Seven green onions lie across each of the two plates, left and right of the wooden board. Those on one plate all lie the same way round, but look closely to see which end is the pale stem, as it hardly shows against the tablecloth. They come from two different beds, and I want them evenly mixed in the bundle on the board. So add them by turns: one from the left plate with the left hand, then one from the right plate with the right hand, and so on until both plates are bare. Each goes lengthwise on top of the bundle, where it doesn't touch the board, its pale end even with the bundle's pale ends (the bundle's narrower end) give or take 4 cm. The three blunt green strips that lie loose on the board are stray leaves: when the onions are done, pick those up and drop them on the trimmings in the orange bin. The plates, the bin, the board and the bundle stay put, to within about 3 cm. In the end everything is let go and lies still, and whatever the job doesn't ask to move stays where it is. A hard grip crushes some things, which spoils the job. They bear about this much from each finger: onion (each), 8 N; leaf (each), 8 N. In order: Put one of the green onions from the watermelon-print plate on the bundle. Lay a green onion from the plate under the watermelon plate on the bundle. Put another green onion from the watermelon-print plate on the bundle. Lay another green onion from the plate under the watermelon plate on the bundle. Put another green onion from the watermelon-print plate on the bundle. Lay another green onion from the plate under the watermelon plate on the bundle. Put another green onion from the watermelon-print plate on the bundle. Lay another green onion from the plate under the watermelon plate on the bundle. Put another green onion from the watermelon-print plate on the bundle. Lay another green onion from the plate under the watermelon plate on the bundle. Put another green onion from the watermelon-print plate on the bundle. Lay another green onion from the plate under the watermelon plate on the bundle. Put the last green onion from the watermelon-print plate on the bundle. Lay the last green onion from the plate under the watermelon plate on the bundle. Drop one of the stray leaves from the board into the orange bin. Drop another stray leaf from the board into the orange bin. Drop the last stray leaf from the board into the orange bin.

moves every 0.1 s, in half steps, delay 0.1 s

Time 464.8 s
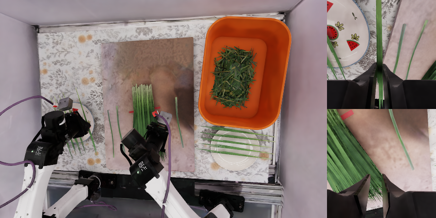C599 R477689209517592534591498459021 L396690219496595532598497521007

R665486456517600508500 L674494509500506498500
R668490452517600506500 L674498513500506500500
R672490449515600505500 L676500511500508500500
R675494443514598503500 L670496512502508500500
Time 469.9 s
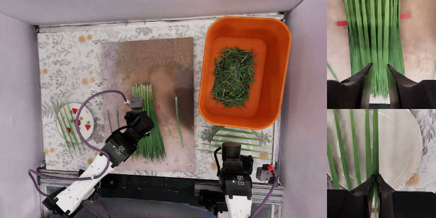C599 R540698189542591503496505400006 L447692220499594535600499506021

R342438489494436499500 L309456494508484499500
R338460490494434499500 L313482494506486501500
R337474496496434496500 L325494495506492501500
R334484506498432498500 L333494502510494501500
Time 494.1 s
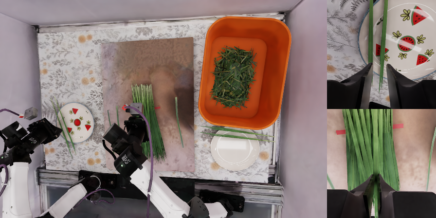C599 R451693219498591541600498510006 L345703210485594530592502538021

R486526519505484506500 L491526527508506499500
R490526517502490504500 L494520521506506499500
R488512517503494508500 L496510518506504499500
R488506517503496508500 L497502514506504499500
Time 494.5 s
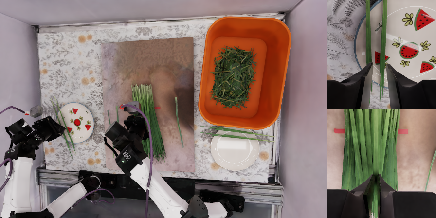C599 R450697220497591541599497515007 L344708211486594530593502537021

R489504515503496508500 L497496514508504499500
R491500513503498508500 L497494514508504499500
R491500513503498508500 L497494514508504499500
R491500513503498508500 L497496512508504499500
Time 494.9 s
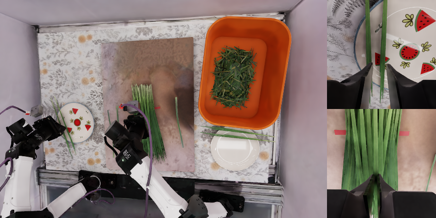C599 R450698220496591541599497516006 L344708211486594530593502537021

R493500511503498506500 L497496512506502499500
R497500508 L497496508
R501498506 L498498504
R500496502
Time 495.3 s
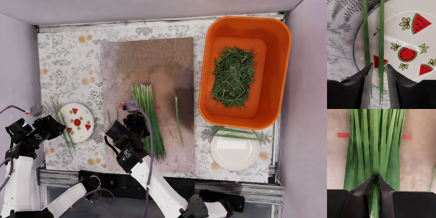C599 R449699222494591542599499517006 L344708213487594533594501535021

R500494500
R500492500
R500494498
R500494500
R500494500
R500494500
R500494500
R500494500
R500494500
R500494500
R500494500
R500494500
R500494498
R500494500
R500494500
R502508500498500498500 L503526494491500495500
R502522498496500496500 L507552487483500490500
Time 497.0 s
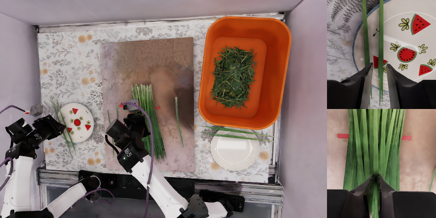C599 R449699222494591542599499517006 L344708213487594533594501535021

R502522498 L507550487483500490500
R502522500 L505532491489500495500
R502522500496500496515 L502504498498500500486
R502520500496500496515 L500492500502500502486
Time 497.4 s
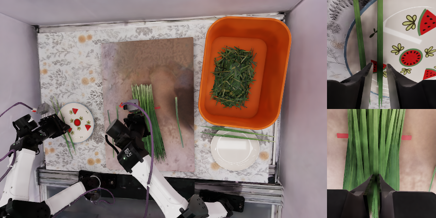C599 R449699222494591542599499517009 L346715211492597525594499535017

R500520500496500496512 L498492500502500502490
R500520500 L498492500
R500522500 L498492500
R502522498 L500492500
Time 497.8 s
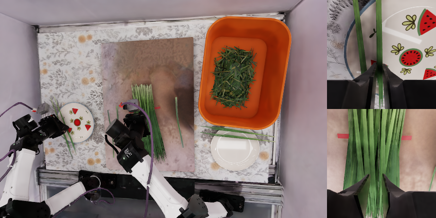C599 R449699222494591541599499517021 L346715211492597525594499535007

R502516498 L498494500
R500490500500500502500 L496476504506500503500
R500468500505500506500 L495462507511500507500
R500434502507500507500 L495430509511500507500
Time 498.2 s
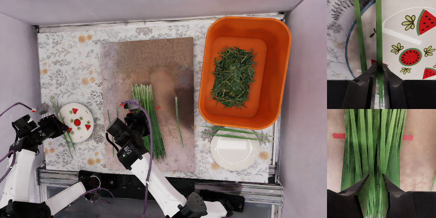C599 R450702222495592540599498517021 L345713212490596527594500535007

R500400502509500509500 L497402506509500505500
R550390495507526511500 L541386506502504500500
R601396484507552511500 L585382504498508498500
R658430471501580510500 L644410496491512495500
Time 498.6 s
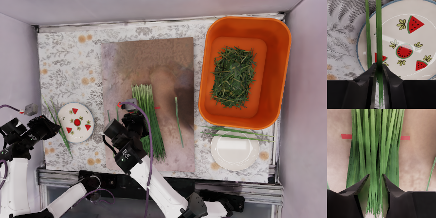C599 R452693221495591541599500511021 L346697215486593535594501534007

R684448468503596512500 L680440491489514491500
R684464472509604511500 L688470488487510491500
R678478473511606511500 L682486488487506491500
R671482477515606511500 L676492495491502495500
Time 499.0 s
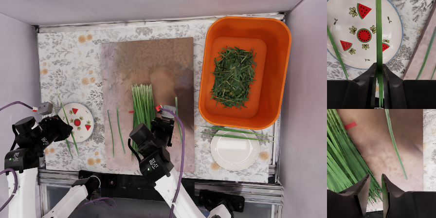C599 R481688216511592537594502467021 L376689216495594534598499519007

R671484477515606511500 L673494503494500497500
R673484477517606508500 L672496507496500496500
R676484475519606506500 L672502511496500498500
R678490471517606504500 L672508511494500499500
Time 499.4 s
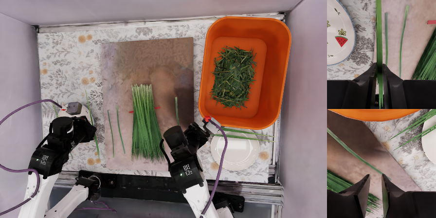C599 R507687213525591532566508425021 L405687217501594535599496510007

R679498465514604503500 L672508511494500501500
R677510465514604501500 L664506512496500500500
R675522463512602499500 L656508511496500502500
R647548466512588497500 L619522507500498504500
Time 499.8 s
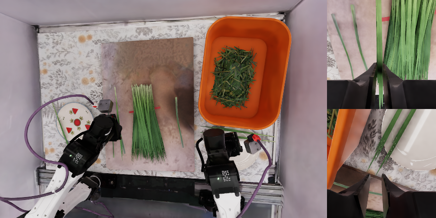C599 R535689209536591520520513403021 L433686219506594534600493503007

R622568474512572495500 L587536506505496506500
R571578485512546495500 L540552502503492508500
R536574499512526495500 L517556510505492510500
R515560507507512493500 L505560510501492510500
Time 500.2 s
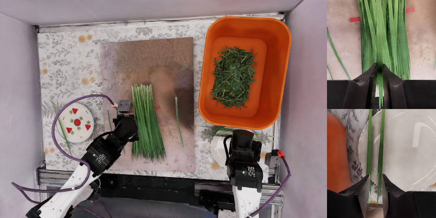C599 R549700204540591509492513401021 L444689219506593536600493502007

R511554507503508494500 L498564504497494512500
R510544503497506494500 L500554502495496511500
R510538495495506494500 L502542500497498508500
R509526491495506494500 L502532500497500508500
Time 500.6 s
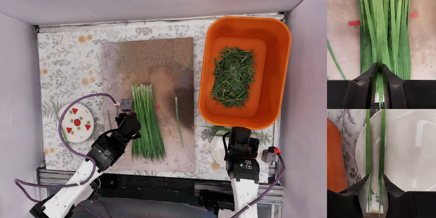C599 R549706205540591508491513401021 L444693220503593536600495504007

R507518489497504494500 L500530498497500508500
R507512487497504494500 L500530496497500508500
R507510487497504494500 L500530496497500508500
R507510487497504494500 L500526496497500508500
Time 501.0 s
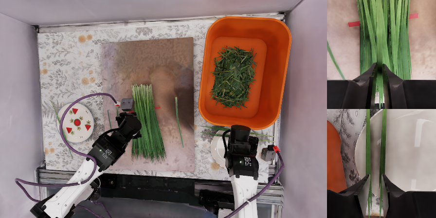C599 R549707206540591508491512401021 L444694220502593536600496504007

R507510487497504494500 L500520496499498506500
R507508487497504494500 L498508498
R507504491499504494500
R504500498 L498496502
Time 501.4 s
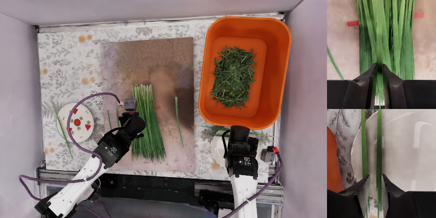C599 R550709204542591506489511401021 L444697220499594535600499505007

L500494502
L500494500
L500496500
R496498500 L500496500
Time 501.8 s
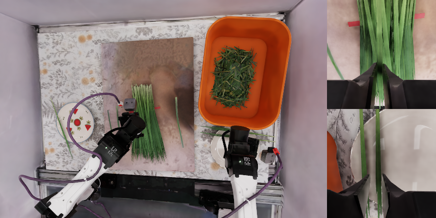C599 R551709204543590505488512401021 L444697220499594535600499505007

R496498500 L500496500
L500496500
L500496500
L500496500
L500496500
L500496500
L500496500
L500496500
L500496500
L500496500
L500496500
hold
R499520494492500503500 L500510500496500500500
R499542488484500502500 L498524498492500505500
R499540488484500502500 L498524498492502505500
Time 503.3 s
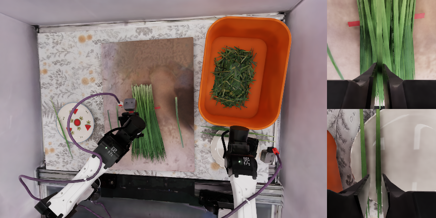C599 R551709204543590505489511401021 L444697220499594535600499505007

R499538488484500502500 L500524498494502505500
R499522492490500503486 L500524498494500505515
R500512496494500503486 L498524498494500505515
R500512496494500503490 L498524498494500505512
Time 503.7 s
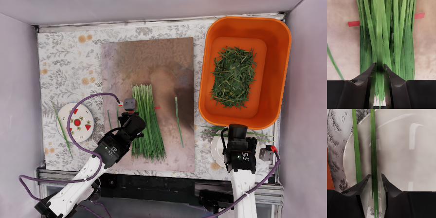C599 R551712203543590502488507401007 L444697220499594535600499505020

R500512496 L498524498494502505500
R500512496 L498524498494500505500
R500510496 L498520498494500503500
R500510496 L498512498
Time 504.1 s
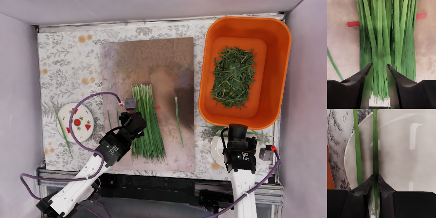C599 R551712203543590501488507401007 L444700220497594533600501505021

R500494500502500502500 L500486500502500496500
R499476506508500501500 L502464504507500493500
R499438508510500501500 L500430504507500491500
R497400508512500501500 L498396504509500491500
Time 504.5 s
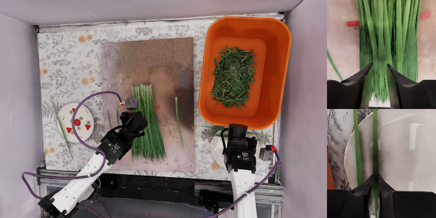C599 R551712203543590501488507401007 L443701220497595532600502505021

R452374499510484501500 L446386499511496491500
R406362487508468501500 L395386494511492493500
R356392462500452502500 L337418480508488497500
R334422444494446501500 L311452474504488502500
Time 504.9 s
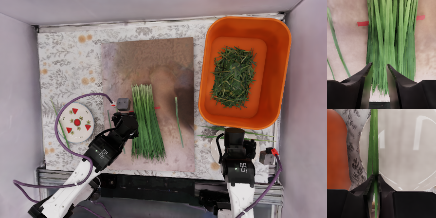C599 R539695204542590513503513401006 L433688221498593538599497510021

R333450438492446499500 L314480468500492504500
R334460442494448499500 L326490471498496504500
R334466450498448500500 L335488480502498502500
R333472458498448500500 L338484484506500501500
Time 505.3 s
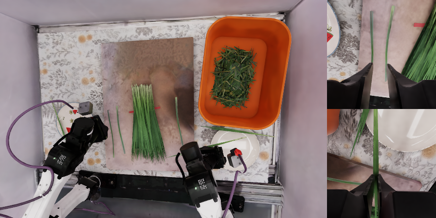C599 R510689195536590524537509408006 L402687216491593535598501522021

R331484478496440498500 L338482486508500501500
R329492496496432496500 L338482488510502501500
R338492532496422496500 L340486491510504501500
R347490559496410496500 L340492491508504503500
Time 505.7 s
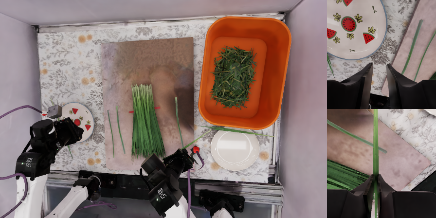C599 R483689193528590532567506426006 L373687213487593534595502532021

R362486590498402498500 L341502493508506503500
R368486607498396498500 L343508495509506505500
R380484614500394498500 L361536501508508503500
R391484621500394498500 L382558509508510503500
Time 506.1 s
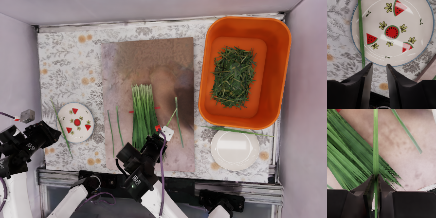C599 R462689207513591539592503462006 L346690208483593532592503539021

R421500600504410498500 L431568517510514503500
R448514581508428497500 L470574521510516501500
R476528543506454497500 L494558525508514501500
R481528528506470499500 L497542526508510499500
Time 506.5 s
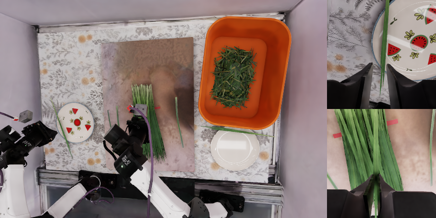C599 R452693219501591541600500498006 L339703207485594531593503537021

R486526519506484501500 L496528524506508499500
R489530515502490502500 L500522518504506496500
R489520515502494502500 L503512514504506496500
R490510517 L503504514506506497500
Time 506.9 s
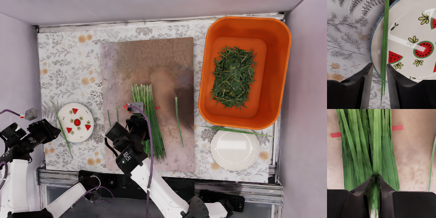C599 R452697220501591541600498503006 L338708208486594530593503536021

R489502515503498506500 L503496512506504497500
R489496515505498506500 L503494512506504499500
R489492513505498508500 L505494510506504497500
R491492513505498506500 L505494512506504497500
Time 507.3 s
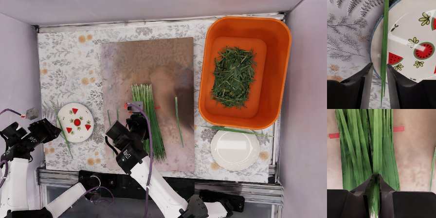C599 R451698220500591541600498504006 L338708208486594530593503535021

R495494509 L503494510506504497500
R499494506 L503494508
R500496504 L501494506
R502496502 L498496504
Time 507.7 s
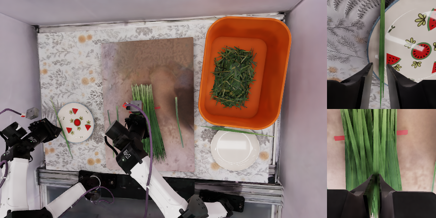C599 R450698221498591542600499505006 L339708209488594532594501534021

R502496502 L498496502
R502496500 L496496502
L496496500
L498496500
L498496500
L498496500
L498496500
L498496500
L498496500
L498496500
L498496500
L498496502
hold
L498496502
L498496500
R500510500498500498500 L503524494492500497500
R502526498496500496500 L507550489483500490500
R502524498496500496500 L507550489483500490500
